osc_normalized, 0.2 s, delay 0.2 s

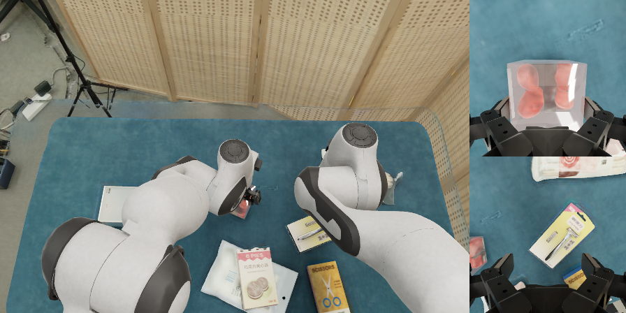R 447 -216 206, 0 0 -100, -41 -91 0, 85. L 476 24 90, 3 -4 -100, -39 -92 2, 85. Camera 67 34 1179, 45 0 -89, 2 -100 1

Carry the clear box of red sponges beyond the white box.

[0.000, 0.000, 0.000, 0.000, 0.000, 0.000, -1.00, 0.003, 0.000, 0.000, -0.004, -0.002, 0.000, -1.00]
